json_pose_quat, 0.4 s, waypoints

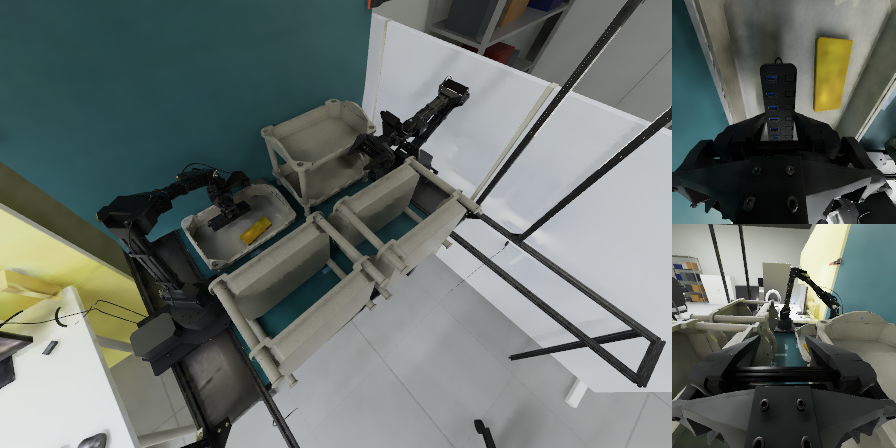R -8 -182 304, -2 100 5, 100 2 4, 74. L 270 229 65, -1 2 -100, -100 -8 1, 47. Camera -451 275 867, 43 -36 -83, -63 -77 0
{"right": {"position": [-0.008, -0.182, 0.304], "rotation": [0.505, -0.472, -0.504, -0.518], "gripper": 0.074}, "left": {"position": [0.270, 0.229, 0.065], "rotation": [0.005, -0.734, 0.679, 0.013], "gripper": 0.047}}

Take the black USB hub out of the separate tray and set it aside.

{"left": {"position": [0.279, 0.315, 0.160], "rotation": [0.015, -0.869, 0.494, -0.011], "gripper": 0.001}}
